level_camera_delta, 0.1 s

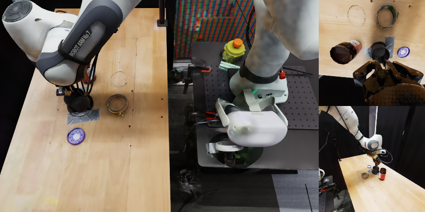R -328 641 391, -4 100 3, 10 3 -99, 19. Camera 743, -1 89 45, 100 1 0

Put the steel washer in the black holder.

R492537494496499501481
